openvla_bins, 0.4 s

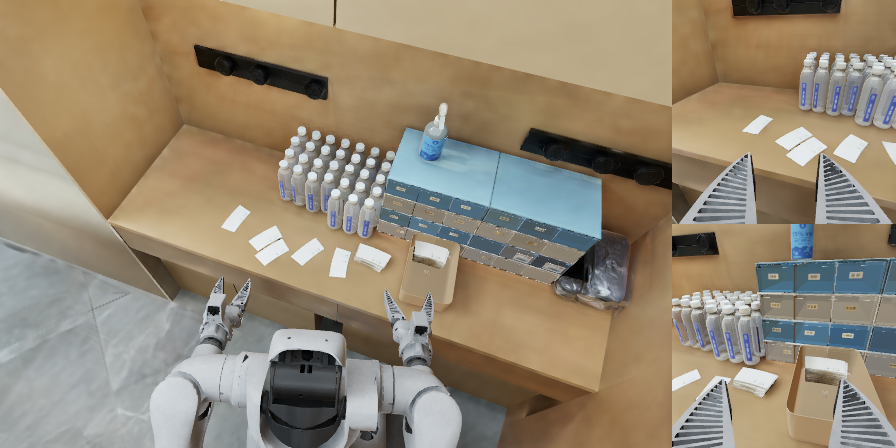R 214 212 1238, 4 -59 81, 100 8 1, 119. L -308 181 1266, 4 -54 84, 100 7 -1, 72. Camera 1351, 3 -54 -84

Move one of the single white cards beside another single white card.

128 128 128 128 128 128 253 119 102 163 115 131 141 143
